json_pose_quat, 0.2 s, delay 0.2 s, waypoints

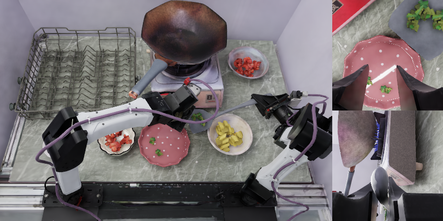R 347 -356 124, 87 48 -3, 5 -16 -99, 13. L 244 -45 123, 48 -30 -83, -56 -83 -3, 43. Camera -179 23 956, 48 -4 -87, -1 -100 4
{"right": {"position": [0.347, -0.356, 0.124], "rotation": [0.568, -0.647, 0.314, -0.400], "gripper": 0.013}, "left": {"position": [0.244, -0.045, 0.123], "rotation": [0.075, 0.912, -0.283, 0.286], "gripper": 0.043}}

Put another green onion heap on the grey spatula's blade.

{"right": {"rotation": [0.571, -0.647, 0.314, -0.397], "gripper": 0.000}, "left": {"position": [0.228, -0.008, 0.129], "rotation": [0.094, 0.906, -0.280, 0.303], "gripper": 0.044}}
